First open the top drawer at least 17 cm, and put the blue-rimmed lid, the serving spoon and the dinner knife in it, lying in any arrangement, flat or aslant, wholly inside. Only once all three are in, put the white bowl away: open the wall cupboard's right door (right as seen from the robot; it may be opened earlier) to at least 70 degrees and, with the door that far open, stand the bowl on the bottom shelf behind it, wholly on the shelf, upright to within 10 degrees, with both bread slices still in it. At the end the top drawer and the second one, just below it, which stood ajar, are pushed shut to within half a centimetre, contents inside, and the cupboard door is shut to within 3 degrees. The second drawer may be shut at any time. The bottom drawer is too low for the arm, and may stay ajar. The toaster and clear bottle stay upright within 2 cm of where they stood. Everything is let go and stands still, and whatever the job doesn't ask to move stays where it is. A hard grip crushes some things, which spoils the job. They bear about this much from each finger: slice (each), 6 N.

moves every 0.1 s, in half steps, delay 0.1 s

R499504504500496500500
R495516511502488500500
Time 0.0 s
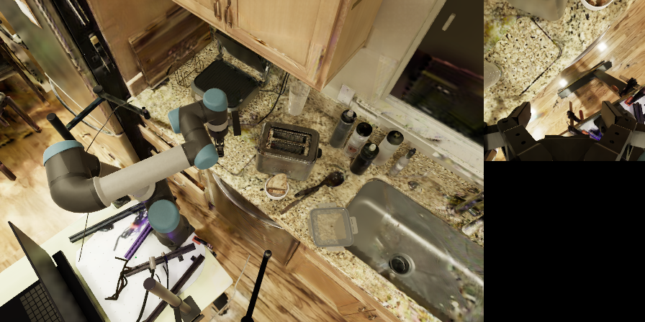C562 R478782414498600499513499401085

R489534524504472499500
R479560540506456499500
R465584556511436498500
R452606569513420499500
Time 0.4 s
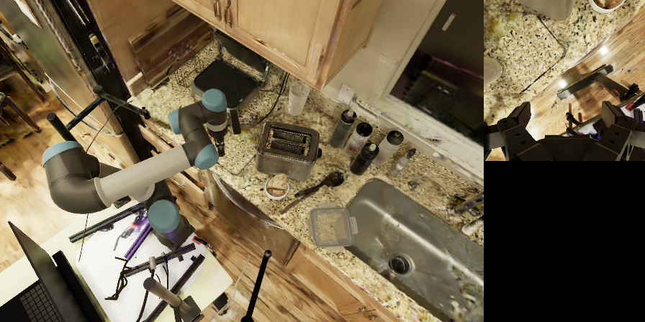C562 R478785417499600501522501402085

R434626578515404497500
R416640582517390496500
R398652582518380494500
R383656577520374492500
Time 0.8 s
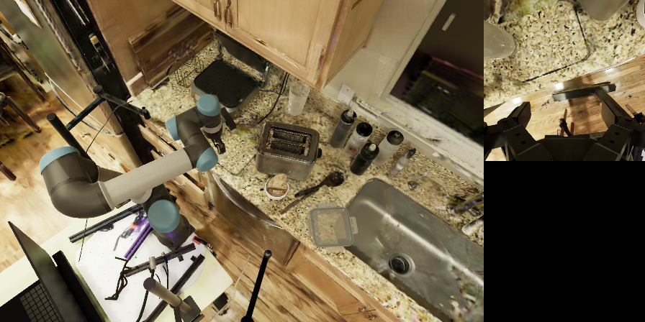C562 R471799426500600507556506418085

R366658567521370490500
R355656556521370490500
R347650542521372488500
R346640528521376488500
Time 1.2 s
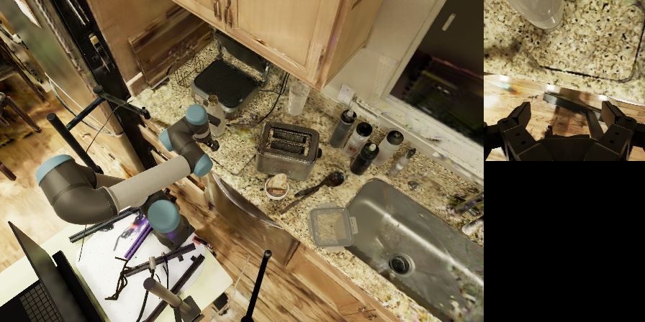C562 R457817435498599515591508458085

R350626512519384488500
R360612502519396490500
R375594493517410489500
R396576487514426493500
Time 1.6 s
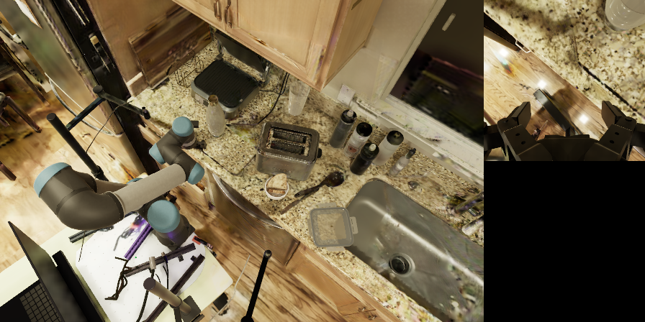C562 R440832438494598521600504506085

R423556487510446494500
R449538489505466497500
R469524491502480498500
R481514494500490500500
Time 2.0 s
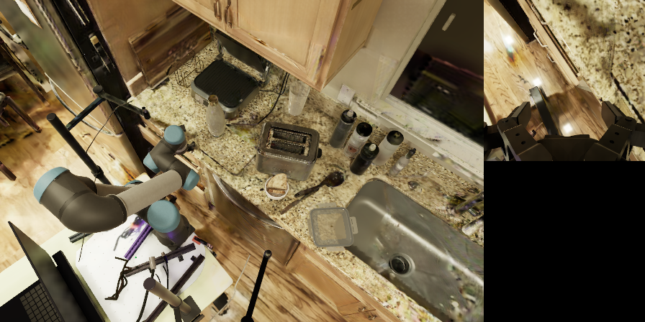C562 R430839437492597524595500531085

R489510495
R493508496
R493506496
R495506497
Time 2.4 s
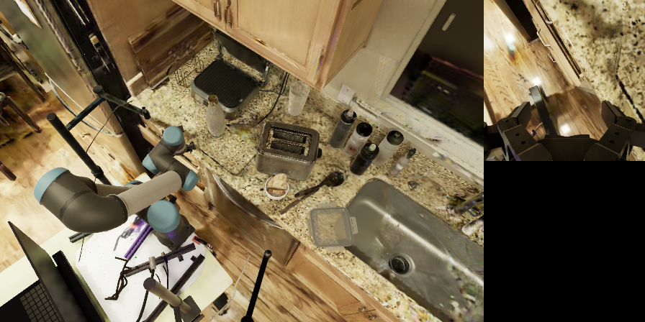C562 R428840437491597524594500534085

R497504497
hold
hold
hold
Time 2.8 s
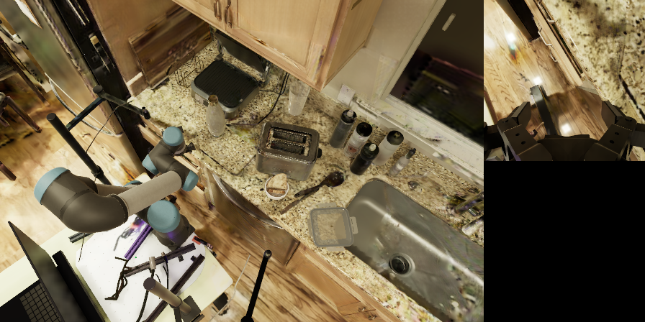C562 R428841437491597524594501534085

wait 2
R497502503500498500500
R488510516502494498500
R472524533502486498500
R451544553503478497500
R426564568503470497500
R399584576505462497500
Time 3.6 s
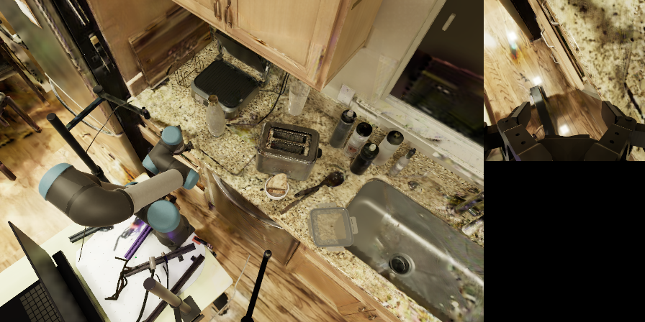C562 R425843440490597524592500539085

R375602575505456497500
R354618568507454497500
R339628552507454497500
R335630533507456497500
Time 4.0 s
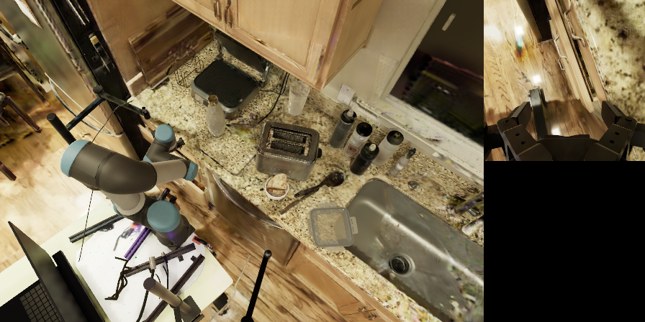C562 R411855448487596524584498554085

R343622516507460497500
R364606503504466499500
R397582496504474499500
R431554495502482498500
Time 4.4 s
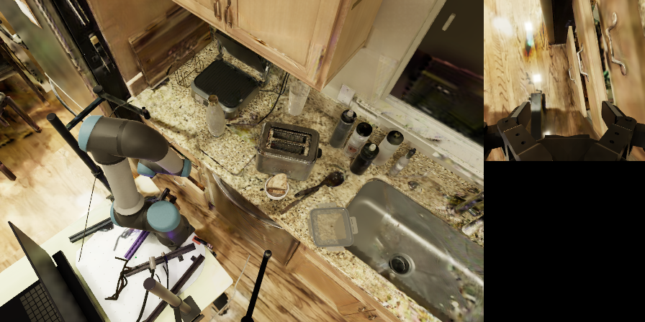C562 R392869451483596523574496567085

R462530498502490500500
R480516500
R491506502
R495502503
